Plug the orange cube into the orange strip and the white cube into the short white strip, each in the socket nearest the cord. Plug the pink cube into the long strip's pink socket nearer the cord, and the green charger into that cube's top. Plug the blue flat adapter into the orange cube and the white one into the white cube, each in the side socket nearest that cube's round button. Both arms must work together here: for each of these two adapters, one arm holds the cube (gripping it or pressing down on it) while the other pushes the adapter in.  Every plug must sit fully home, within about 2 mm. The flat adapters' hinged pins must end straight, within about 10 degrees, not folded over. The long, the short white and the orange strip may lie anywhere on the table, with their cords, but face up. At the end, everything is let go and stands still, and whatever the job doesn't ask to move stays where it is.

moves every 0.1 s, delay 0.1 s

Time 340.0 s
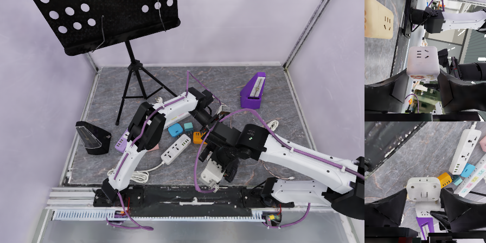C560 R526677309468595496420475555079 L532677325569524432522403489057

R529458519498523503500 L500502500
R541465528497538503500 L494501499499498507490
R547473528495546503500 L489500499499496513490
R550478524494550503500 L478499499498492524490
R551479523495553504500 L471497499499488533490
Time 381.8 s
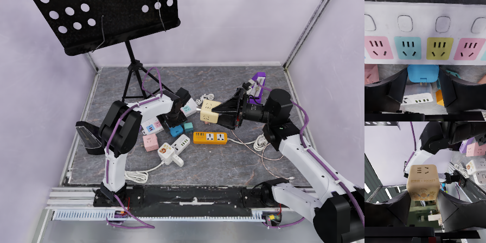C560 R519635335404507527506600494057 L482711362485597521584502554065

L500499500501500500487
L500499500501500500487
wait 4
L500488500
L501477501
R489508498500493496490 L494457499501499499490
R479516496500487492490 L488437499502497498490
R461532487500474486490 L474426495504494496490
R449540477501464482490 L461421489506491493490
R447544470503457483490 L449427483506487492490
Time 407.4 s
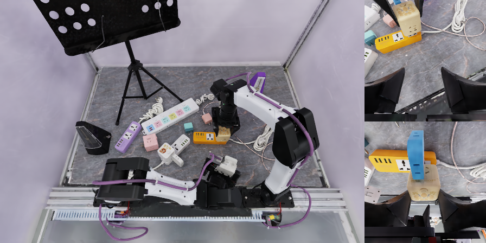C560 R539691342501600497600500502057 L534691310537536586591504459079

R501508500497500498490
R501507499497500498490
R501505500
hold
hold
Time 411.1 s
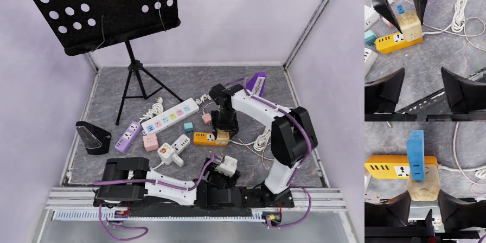C560 R538696341502600497600498498057 L534691310537536586591504459079

R499498502504501501490 L488488519500501510487
R499499502504501501516 L475477534499502519490
R499500502503501501516 L463466550499503525500
R499489502503502501515 L453459555498504529500
R499478502503501501500 L449457552497507531500
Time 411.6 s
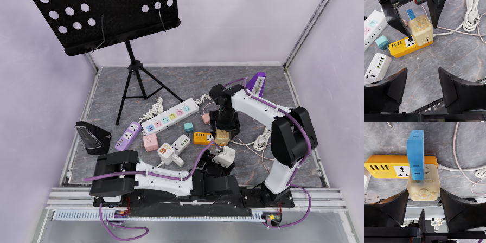C560 R538696341502600497600498498071 L526686319531542585590516459067

R499460502503501501500 L444460543495510533500
R499447501503501501500 L439465537493511534500
R501450497503501500500 L434467530492512533500
R504460493 L431467525491513532500
R505477490 L427471518489515531500
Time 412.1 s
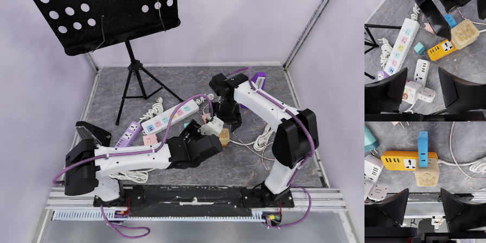C560 R537683343500600500600500498072 L505672336519556581579540453067

R505488492 L425473515487516530500
R503494495 L424490510481520528500
R502495498 L424506506476523526500
R501496500502502500500 L432529500469527519500
R501496501503502500500 L440548494464530512500
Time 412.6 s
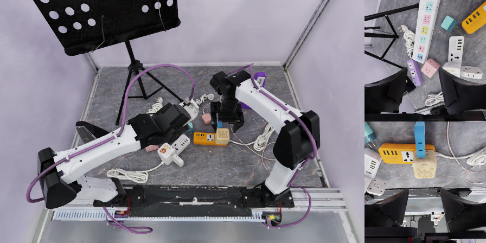C560 R538680341502600497600498498072 L476665344510574567559549436067

R501496501 L454561487463532501500
R501498501 L467565483464533491500
L482554482471532480500
R500502500 L493542483478529472500
R499503500 L504527488486524473500
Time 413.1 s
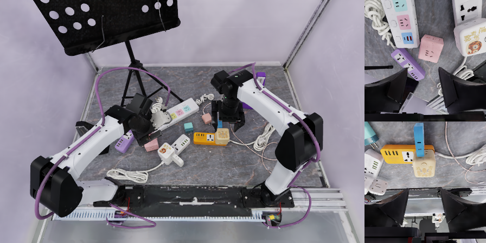C560 R538678341502600500600498496072 L453685340521594527543516411067

R499503500 L511517493492520475500
R500503500 L515508498497516482500
R500503500 L514504500500512487500
R500503500 L512502501500508491500
R501503499 L509502501500505493500
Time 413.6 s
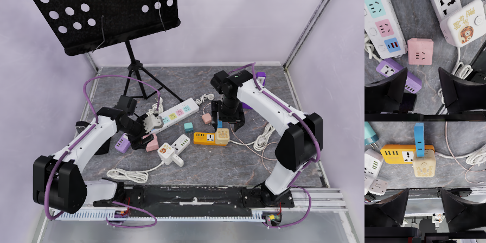C560 R538678341502600500600498496072 L453691337542590513530499405067

R501502499 L507501501500504494500
R501502499 L506502501499503495500
L504502501499503496500
L503502501
hold
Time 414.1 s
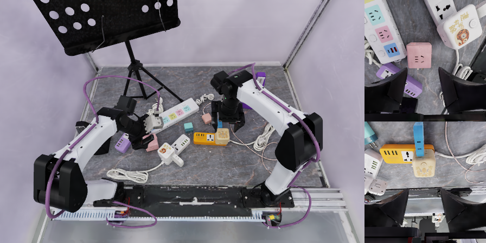C560 R538678341502600500600498496072 L455691337547587511527498404067

hold
hold
hold
hold
L499508502501499501500
L499517504
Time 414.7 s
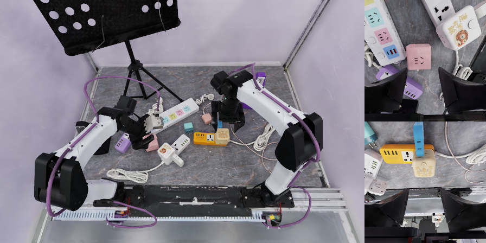C560 R538678341502600500600498496072 L455691337548587510526497403067

L499525505502499501500
L498528506
L498524508503499501500
L498525505
L500500500500500500500
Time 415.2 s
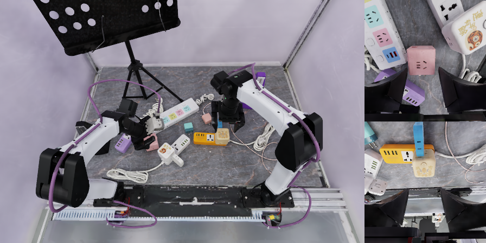C560 R538678341502600500600498496072 L455697339549586513526499403067

L500500500
L500490501
L500490502
L500491502
L500491502
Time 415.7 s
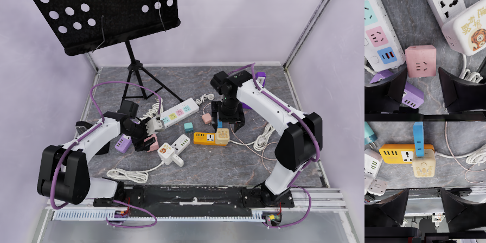C560 R538679341503600500600497496072 L455699338548587511526497403067

L501491502
L501491502
L501494501
hold
hold
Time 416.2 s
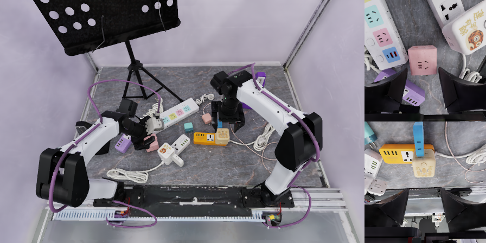C560 R538679341503600500600497496072 L455697339549586513526500403067

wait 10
L500489500
L500476500
L499473501498500511500
L497476501496500521500
L494489498495499525500
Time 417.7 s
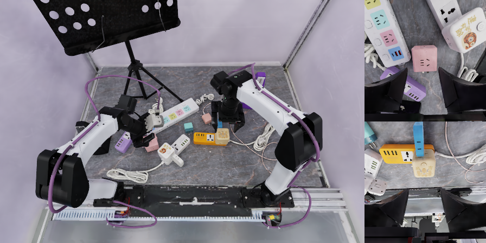C560 R538679341503600500600497496072 L456691341547587513525501403067

L489503495493497526500
L482510494494494520500
L483507496496494514500
L487502499499495509500
L491500501500496507500
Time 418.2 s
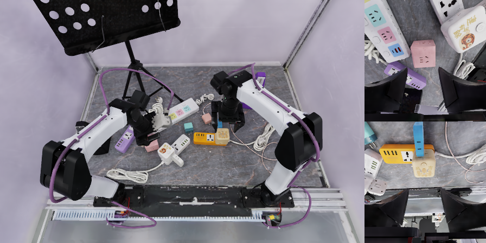C560 R538679341503600500600497496072 L456690340530595508524501403067

L492500501500497506500
L494500502500498505500
L495500501500498504500
L497501500
L498501500
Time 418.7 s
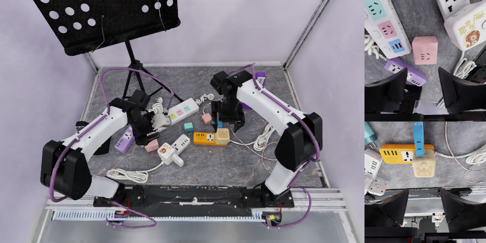C560 R538679341503600500600497496072 L454690340525596509526502403067

hold
hold
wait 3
L502510500
L503520499499499499500
L503529498
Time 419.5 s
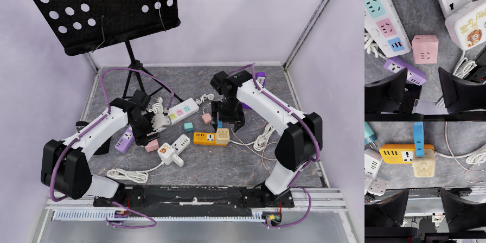C560 R538679341503600500600497496072 L454690340524597509527503404067

L503536496498498499500
L504533497
L506528500
L506521502502499498500
L505517501
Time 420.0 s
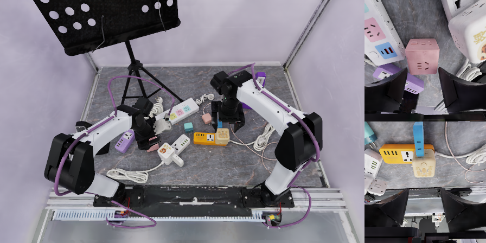C560 R538679341503600500600497496072 L454700339523597507528500404067

L503512501
L502509499
L501507498
L501507497
L500507496
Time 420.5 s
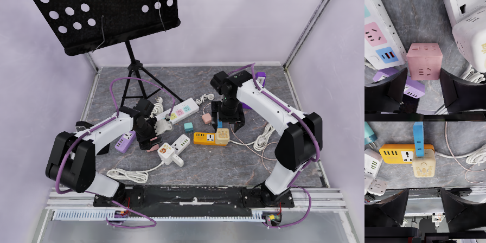C560 R538679341502600500600497496072 L455702340524597509529502404067

L500507496
L500505496
L501503498
hold
hold
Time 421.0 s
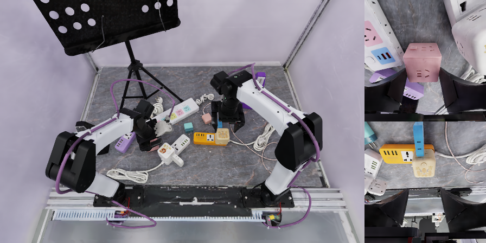C560 R538679341502600500600498496072 L454704339524597509529501404067

hold
hold
hold
L501500499499500499479
L501500499499500499479
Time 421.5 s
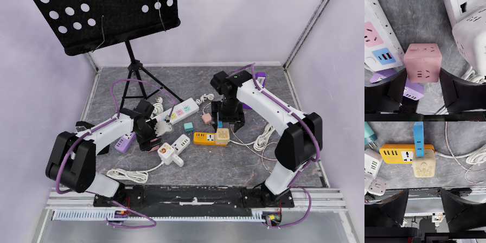C560 R538679341502600500600498496072 L455704339524597509529502404064

L501500499499500499484
L500500499499500499486
L501500499499500499486
L501500499499500499486
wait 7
R487498506501499506509 L501490500
R475496512503499512509 L502479500
R452488522506498523506 L508463507502497493490
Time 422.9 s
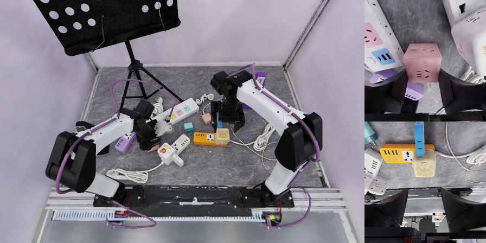C560 R537679341501600499600499496077 L455704338525597507529500404060

R433479532510497532500 L513450516507493489490
R417470537513494540500 L522451527512488479490
R409466537514492544500 L527455534515484472490
R405464533514489547500 L529457539516484466490
R403463530514486550500 L532456544517485463490
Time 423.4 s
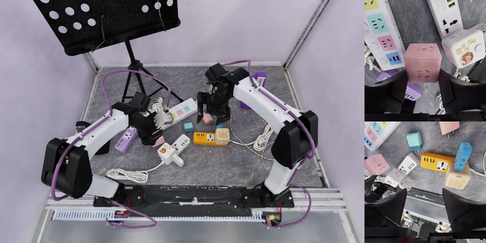C560 R516674350467594507594533503081 L462692342542590513537496407060

R407467524514485547500 L530453542518488463490
R413472519514485543500 L528448539518490463490
R432485511510489530500 L523450533518493470490
R448493508507494521500 L517453528516496476490
R467493507505497513500 L511463522514497484490
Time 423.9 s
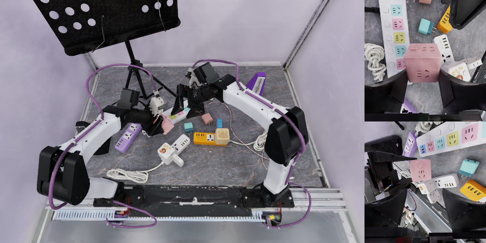C560 R488670356430571509571568521081 L472682352570566528547488412060

R480490507505499509500 L505472517512498490490
R488489507504500507500 L501478514511497494490
R491490505503500506500 L498481512510497496490
R492491504502499505500 L497481512510497497490
R493492503502499505500 L496481512510497498490
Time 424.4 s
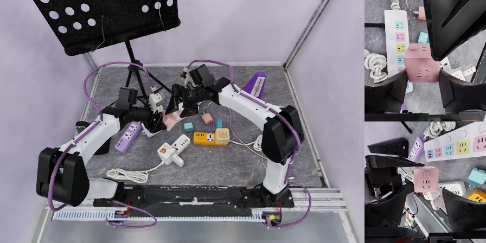C560 R483670357426566511566571523081 L474679354576558530546486412060

R494493502502499504500 L497483512509498499490
R495494502502499503500 L498489509506498499490
R497497501 L499496506503499500490
R499498500 L499499504
L499500502
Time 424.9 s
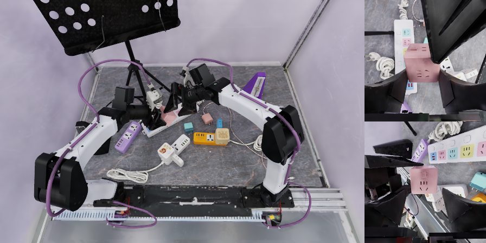C560 R482668358423563511563573525081 L474674356576553536547492412060

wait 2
R495504501
R490507501
R486510502500499499500
R484510504
R486506507501500499500
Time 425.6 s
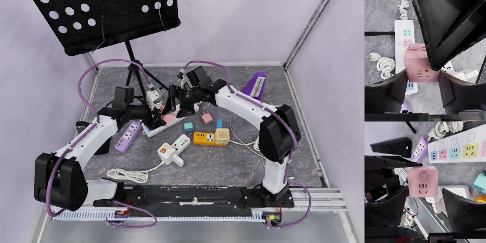C560 R479671357423564509564573525081 L474674357576553536547492412060

R488502509
R491499509
R493499508503501500500
R496498507503501499500
R498497507503502499500
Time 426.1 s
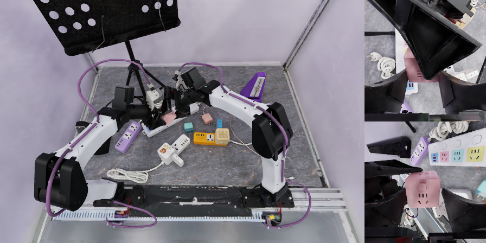C560 R475674357423564507563573525081 L474674357576553537547493412060

R499496507503502499500
R500497506502502499500
R500496506502502499500
R500497505502502499500
R501498504
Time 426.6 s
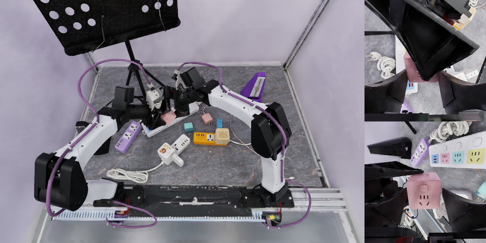C560 R474674358423564508563573526081 L474674357576554537548492412060

R502500502
hold
hold
hold
hold
